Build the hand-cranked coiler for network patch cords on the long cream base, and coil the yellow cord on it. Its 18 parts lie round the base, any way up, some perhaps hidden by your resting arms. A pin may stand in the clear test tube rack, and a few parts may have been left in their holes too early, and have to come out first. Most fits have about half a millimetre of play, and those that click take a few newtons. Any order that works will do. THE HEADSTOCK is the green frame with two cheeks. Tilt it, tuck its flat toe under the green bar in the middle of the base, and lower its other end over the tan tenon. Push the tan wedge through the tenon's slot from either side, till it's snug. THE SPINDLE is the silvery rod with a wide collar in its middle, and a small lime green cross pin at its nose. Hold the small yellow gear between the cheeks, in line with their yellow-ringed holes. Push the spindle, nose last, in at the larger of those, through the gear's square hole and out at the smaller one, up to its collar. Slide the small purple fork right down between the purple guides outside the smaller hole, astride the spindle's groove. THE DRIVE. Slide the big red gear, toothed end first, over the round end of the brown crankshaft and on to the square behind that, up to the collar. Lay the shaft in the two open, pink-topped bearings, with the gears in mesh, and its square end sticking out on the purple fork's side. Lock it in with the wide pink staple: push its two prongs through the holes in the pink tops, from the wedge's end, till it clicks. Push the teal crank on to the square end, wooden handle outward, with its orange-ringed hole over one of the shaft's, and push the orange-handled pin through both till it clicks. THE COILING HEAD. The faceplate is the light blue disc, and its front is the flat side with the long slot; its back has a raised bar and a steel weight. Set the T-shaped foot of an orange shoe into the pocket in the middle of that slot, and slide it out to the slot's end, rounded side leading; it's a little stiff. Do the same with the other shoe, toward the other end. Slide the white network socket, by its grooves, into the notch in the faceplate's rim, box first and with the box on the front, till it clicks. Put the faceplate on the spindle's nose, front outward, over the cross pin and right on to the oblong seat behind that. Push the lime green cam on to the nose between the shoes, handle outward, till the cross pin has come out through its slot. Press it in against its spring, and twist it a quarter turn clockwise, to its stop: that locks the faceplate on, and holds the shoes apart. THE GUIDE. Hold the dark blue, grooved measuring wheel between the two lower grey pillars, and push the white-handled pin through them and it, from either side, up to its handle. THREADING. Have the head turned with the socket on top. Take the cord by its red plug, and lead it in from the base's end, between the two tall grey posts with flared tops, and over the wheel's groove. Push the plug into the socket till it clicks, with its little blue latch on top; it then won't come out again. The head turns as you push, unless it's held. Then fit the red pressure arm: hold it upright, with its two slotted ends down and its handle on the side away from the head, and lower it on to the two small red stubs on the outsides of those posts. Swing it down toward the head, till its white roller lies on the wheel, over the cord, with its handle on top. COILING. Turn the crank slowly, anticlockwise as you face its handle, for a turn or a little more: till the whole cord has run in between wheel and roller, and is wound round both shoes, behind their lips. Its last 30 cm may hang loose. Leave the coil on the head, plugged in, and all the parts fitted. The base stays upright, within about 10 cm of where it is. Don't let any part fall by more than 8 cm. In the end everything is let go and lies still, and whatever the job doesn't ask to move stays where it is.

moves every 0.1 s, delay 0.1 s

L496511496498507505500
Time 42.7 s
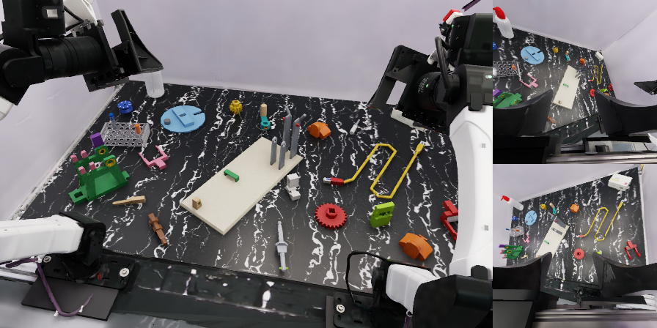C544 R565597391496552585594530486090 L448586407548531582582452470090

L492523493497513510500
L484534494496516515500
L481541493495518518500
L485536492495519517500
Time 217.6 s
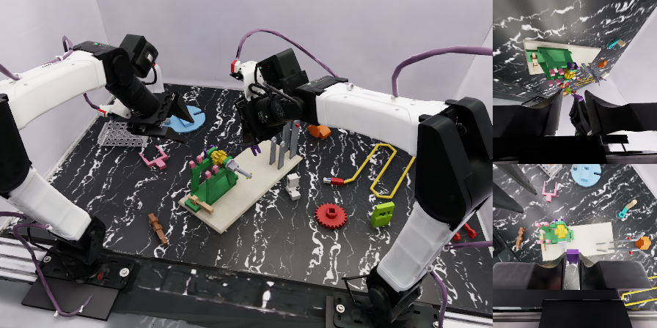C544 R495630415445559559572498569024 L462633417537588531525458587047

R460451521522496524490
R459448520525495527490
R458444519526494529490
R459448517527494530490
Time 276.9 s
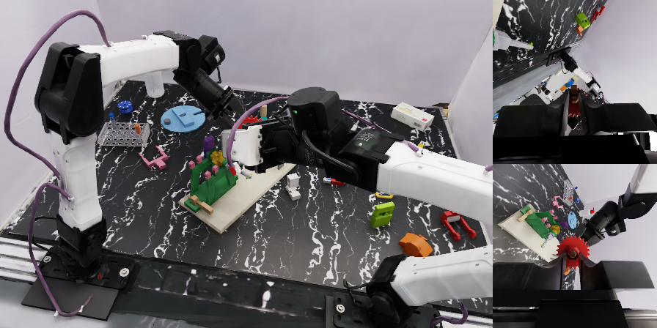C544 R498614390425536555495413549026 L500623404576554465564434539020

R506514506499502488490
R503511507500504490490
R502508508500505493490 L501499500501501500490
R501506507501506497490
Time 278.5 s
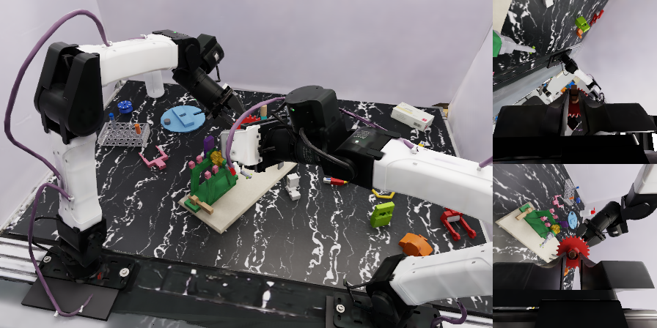C544 R498615392426537556493413548026 L499623406577555467564433537020

R501504501 L501502501
R501504500 L501502501
R501504500 L501502500
R501503500 L501502500
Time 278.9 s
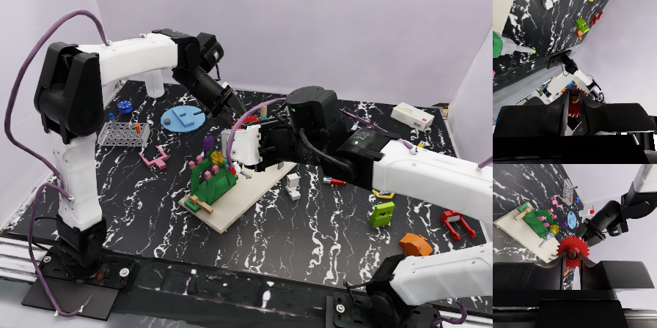C544 R498615392426536556494412548026 L499623406577555467564433537020

R501503500
R501503500
R501503499
R501503499
R500502499
R500502499
R500502499
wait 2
R500501500500500500522
R500501500500500500522
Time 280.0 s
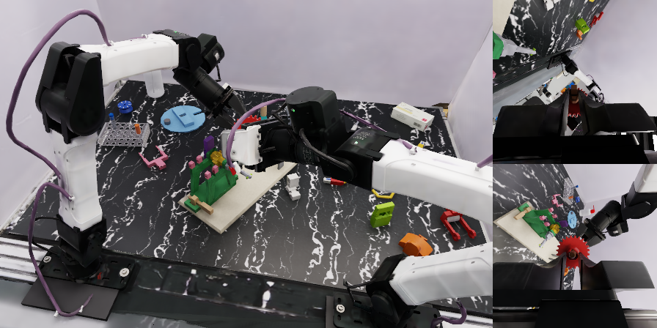C544 R498615393426537556493413548026 L500623406576556467565433537020

R500501500500500500521
hold
hold
hold
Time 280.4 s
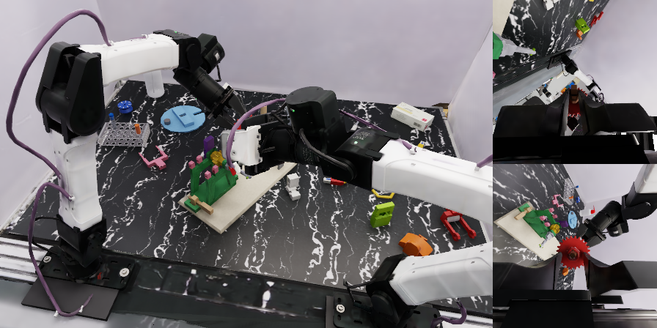C544 R498615393426537556493413548047 L500623406576555467565433537020

L494504506505493501490
L489507513510487503490
L479511515514480505490
R499496501 L470509519518476507490
R500498500500500500500 L465508522520474507490
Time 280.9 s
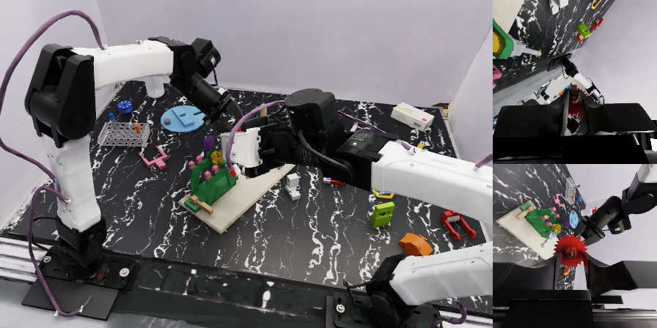C544 R498617392426538556492413549047 L497626405577558474563435541020

R502501499499500499500 L464509526520473508490
R511494493499501499500 L464513530520471509490
R520486488499503500500 L463518534519469510490
R512485488497507503500 L461519536519468510490
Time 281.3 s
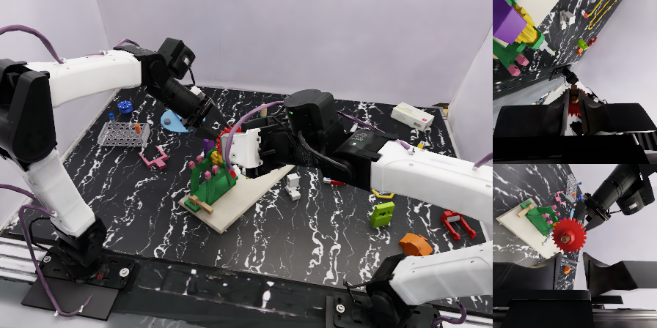C544 R500618392429541557491414550047 L487628404577564498558432545020

R499483489496512507500 L460517537520468510490
R480496495493513508500 L463514538520470509490
R466505499491512508500 L466512537519471509490
R464508505491513509500 L468511536518473508490
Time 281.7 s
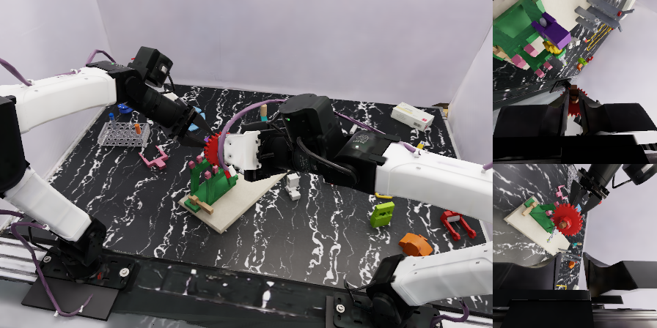C544 R498621389435545561496418557047 L478631406571568520553431548020

R463504507492512510500 L468510536517474508490
R460499505493511511500 L467509536517474507490
R458497504494510511500 L468507536517474507490
R466492502496507511500 L473505533515478506490
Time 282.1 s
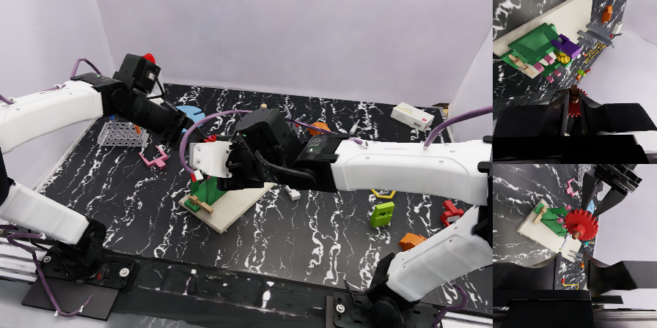C544 R489631391443553563502425566047 L472634408564569535550429550020

R468492501496506510500 L474507532515479505490
R471491501497504509500 L475509532515480504490
R469490501497503509500 L475512530515480504490
R474489500498501508500 L478507530514482503490
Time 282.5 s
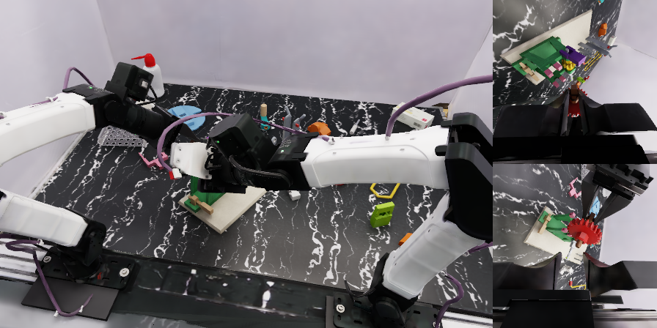C544 R483635391446556563507428569047 L469637409559569542547428551020

R481486499500500507500 L482505529513485503490
R484480498501499507500 L485505527511487502490
R485478498502498507500 L486508525509488503490
R485479498502498507500 L486508523508488503490
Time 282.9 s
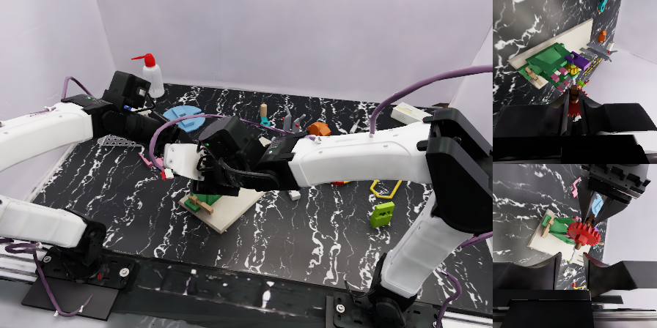C544 R481637391447557563509430571047 L468640409557568546546427551020

R487481498502498506500 L486507523509489503490
R487482498502498506500 L486508523508489503490
R488484498502497505500 L486511521508490503490
R492488499501498504500 L486512520506490504490
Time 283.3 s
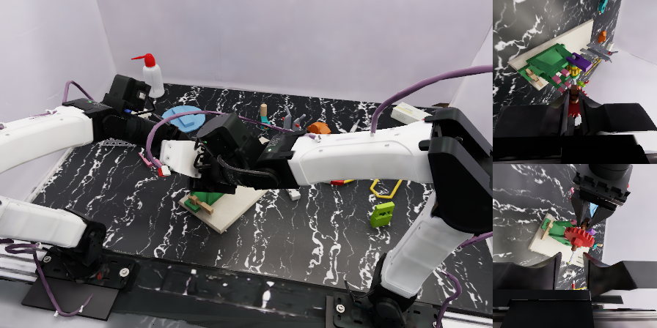C544 R479633391445554563511430570047 L468641409558567547545426550020

R496494499 L485512520506490504490
R498497499 L484511520506489505490
R498499499 L484512520506489505490
R499499499 L483512520506489506490
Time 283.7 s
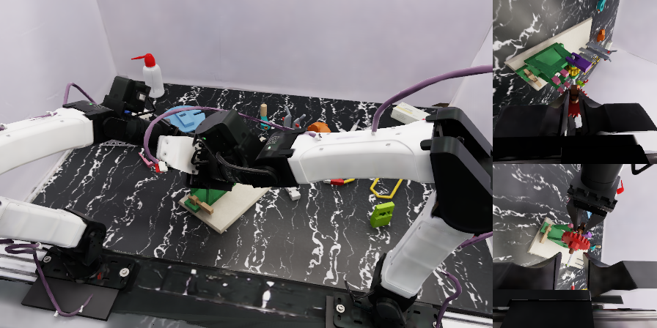C544 R478632391444553563512429570047 L468641409559566547544425550020

L483512520505489506490
L484511518505490507490
L485511516504490507490
L486511514503492508490
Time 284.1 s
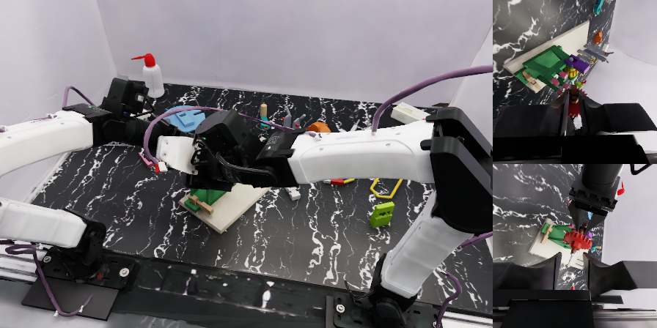C544 R477632391443553562511430570047 L468641411559563550541423549020

L486510512502492508490
L489508508501494507490
L490508506501495507490
L498499501
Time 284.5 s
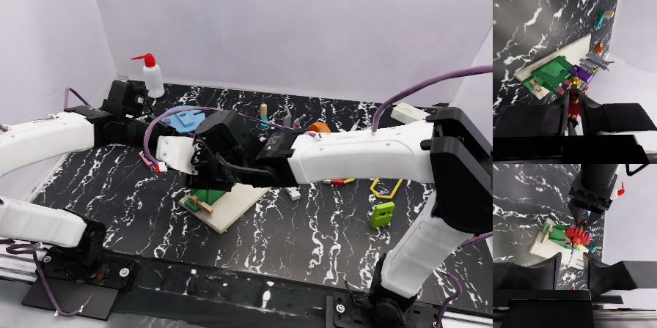C544 R477632391443553562511430570047 L464645414550567555544426551019

L505489500502502497490
L508487500502503495490
L509486499502503494490
L508487500502502495490
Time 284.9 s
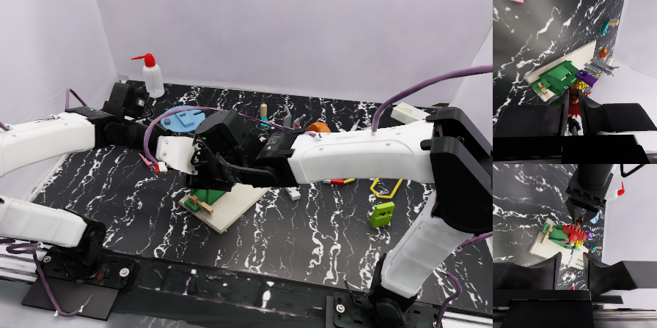C544 R477632391443553562511430570047 L462647414546569555545428553019

L508487500502502495490
L507488501502502496490
L505489502502501496490
L504491503502500497490
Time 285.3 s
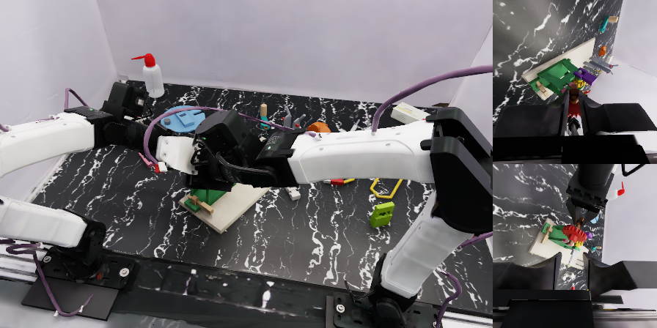C544 R477632391443553562511430570047 L463646414548568555545427552019

L503494502
L502497501
L500498501
hold
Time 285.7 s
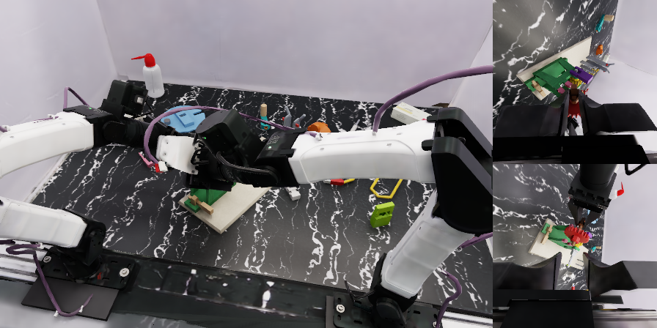C544 R477632391443553562511430570047 L464644414550567555543425551019

hold
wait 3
L500501500
L501501499500501501490
L501504500499501501490
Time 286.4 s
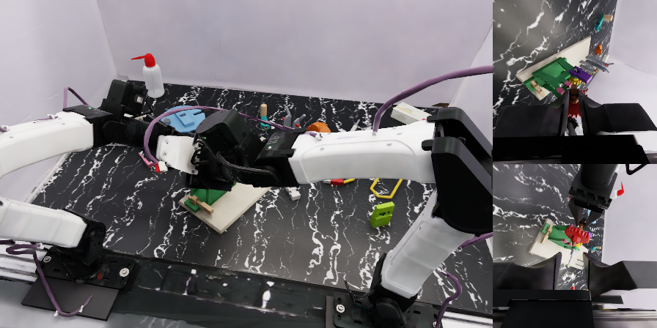C544 R477632391443553562511430570047 L464644414550566556543425551020

L501507501498501502490
L501510502496500502490
L501511502496500502490
L501509501497500502490
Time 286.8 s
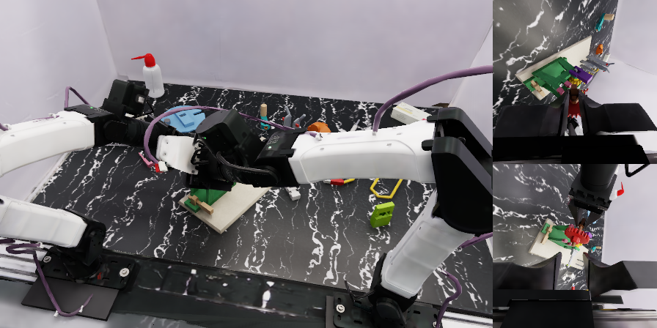C544 R477632391443553562511430570047 L464645414550568554543426552020

L500506501
L500505500
L500505501
L500505501
L500504501
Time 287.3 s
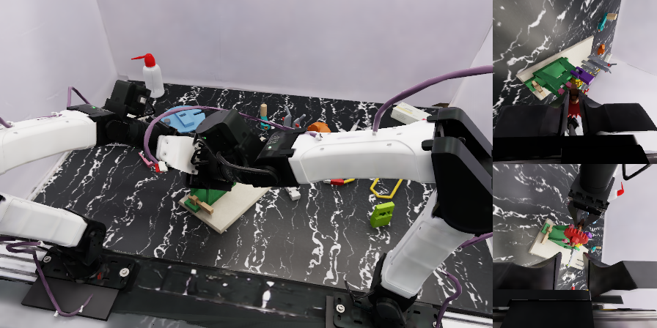C544 R477632391443553562511430570047 L465646414550568554544427552020

L499503501
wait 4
L498500501
L498504501499500501490
L498507501497500501490
L499507501497500502490
